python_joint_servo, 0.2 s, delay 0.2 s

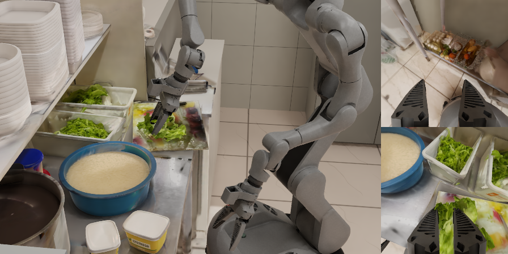R joints 63 -24 -144 -114 163 13 -52, 553 -157 91, 40 -18 -90, -15 -98 13, 47. L joints 67 0 -1 -101 0 55 1, 436 241 -191, 48 2 -88, 2 -100 -1, 119. Base. Camera 1094 1432 1101, -35 -78 -52, -91 40 0
right.servo_j([1.107, -0.422, -2.507, -1.986, 2.846, 0.220, -0.906])
right.gripper.move(0.047)
left.servo_j([1.169, -0.007, -0.015, -1.762, 0.003, 0.963, 0.015])
left.gripper.move(0.119)
base.move(0.000, 0.000, 0.000)

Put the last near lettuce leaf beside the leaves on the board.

right.servo_j([1.071, -0.414, -2.524, -1.977, 2.824, 0.248, -0.892])
right.gripper.move(0.046)
